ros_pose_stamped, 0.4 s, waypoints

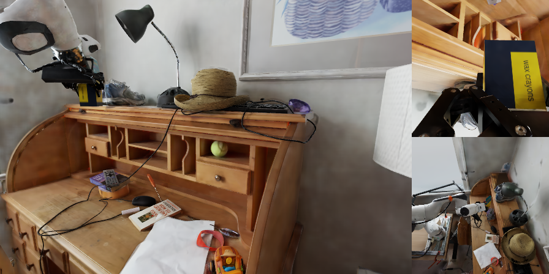R 570 180 470, 48 55 -68, -75 66 1, 61. Camera 228 -654 460, 77 61 -19, 62 -78 1
pose: {position: {x: 0.5705, y: 0.1796, z: 0.4704}, orientation: {x: -0.375, y: 0.836, z: 0.169, w: 0.363}}
gripper: {position: 0.0612}

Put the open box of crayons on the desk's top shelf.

pose: {position: {x: 0.6425, y: 0.1512, z: 0.5134}, orientation: {x: -0.262, y: 0.875, z: 0.122, w: 0.388}}
gripper: {position: 0.0219}
